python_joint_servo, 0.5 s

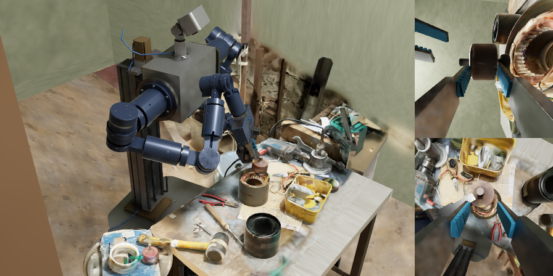R joints 165 -113 35 96 51 -127 -103, 427 -75 239, 33 14 -94, 27 -96 -5, 40. L joints -63 -103 154 -109 57 20 62, 434 -37 164, 72 -69 -5, -6 1 -100, 37. Torso joints 516. Base. Head 5 58. Camera 950 -1453 1295, -38 73 -56, 89 46 0
right.servo_j([2.882, -1.965, 0.614, 1.673, 0.887, -2.212, -1.794])
right.gripper.move(0.040)
left.servo_j([-1.095, -1.791, 2.695, -1.896, 1.002, 0.343, 1.087])
left.gripper.move(0.037)
torso.move(0.516)
base.move(0.000, 0.000, 0.000)
head.move(0.085, 1.011)

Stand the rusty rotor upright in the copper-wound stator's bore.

left.servo_j([-1.065, -1.806, 2.670, -1.880, 1.008, 0.276, 1.128])
left.gripper.move(0.000)
head.move(0.083, 1.009)
